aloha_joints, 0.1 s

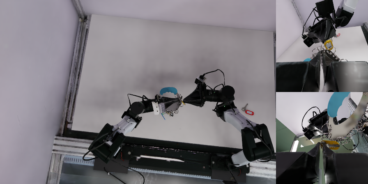R joints 20 100 44 56 -70 110, 273 -25 223, -1 100 0, -35 -1 -94, 2. L joints -30 85 24 75 44 5, 265 25 217, 26 -95 19, -92 -30 -25, 2. Camera 11 173 1369, 23 3 -97, 11 -99 0
[-0.522, 1.490, 0.421, 1.309, 0.763, 0.092, 0.02, 0.352, 1.753, 0.768, 0.970, -1.218, 1.917, 0.02]

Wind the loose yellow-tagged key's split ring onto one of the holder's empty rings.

[-0.527, 1.490, 0.418, 1.311, 0.756, 0.094, 0.00, 0.352, 1.755, 0.766, 0.975, -1.218, 1.935, 0.00]
